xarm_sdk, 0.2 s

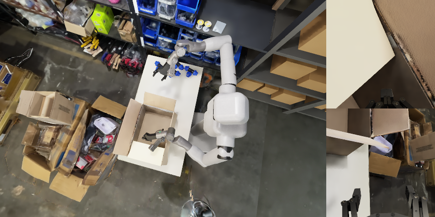R 471 -255 458, 51 56 -65, 82 -8 57, 72. L 535 197 259, 85 22 -48, 52 -50 69, 0. Camera 369 239 1588, 3 -23 -97, -99 -14 0
right.set_servo_cartesian([471.3, -254.8, 457.6, 138.6, -30.0, 108.1])
right.set_gripper_position(841)
left.set_servo_cartesian([534.7, 196.7, 258.7, 125.0, -32.9, 84.0])
left.set_gripper_position(0)

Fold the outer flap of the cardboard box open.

right.set_servo_cartesian([471.3, -255.0, 457.5, 138.6, -30.0, 108.1])
right.set_gripper_position(849)
left.set_servo_cartesian([535.5, 207.0, 245.7, 125.3, -33.0, 84.2])
